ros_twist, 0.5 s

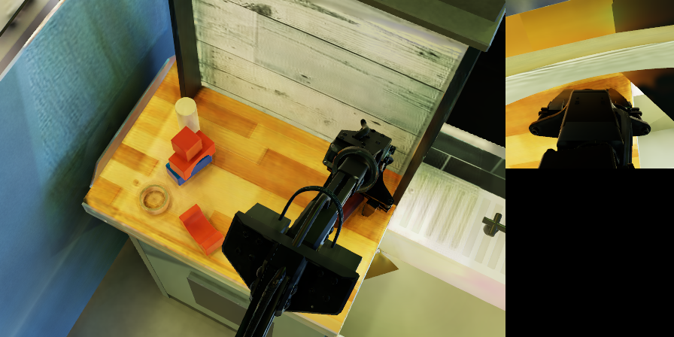R 421 -12 16, 4 -2 -100, -20 -98 1, 40. Camera 64 -42 843, 36 19 -91, 48 -88 0

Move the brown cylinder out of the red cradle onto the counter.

twist: {linear: {x: -0.036, y: 0.038, z: 0.090}, angular: {x: 0.00, y: -0.02, z: -0.01}}
gripper: {position: 0.052}
